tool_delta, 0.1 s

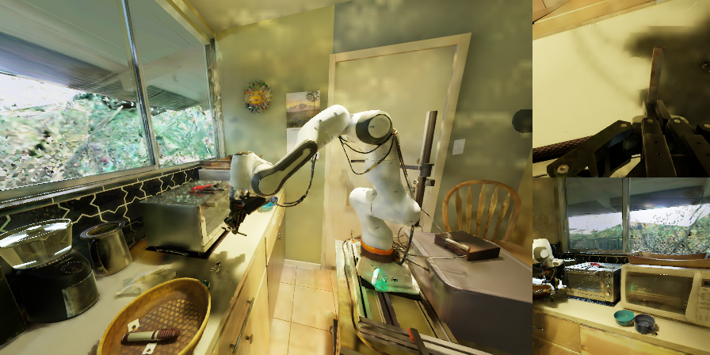R -148 377 644, -19 98 10, -51 -1 -86, 6. Camera 733, -1 22 98, 100 3 0

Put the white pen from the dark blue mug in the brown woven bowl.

R498578499497500481494
